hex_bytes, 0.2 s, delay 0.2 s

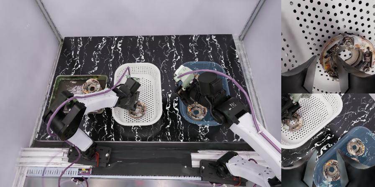R 131 708 399, -54 49 68, 66 -24 71, 41. L -98 941 436, 12 90 42, 96 -1 -27, 40. Camera 973, -4 88 48, 100 4 0

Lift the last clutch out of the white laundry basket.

8008008008008008008668048098037FB8097F393F
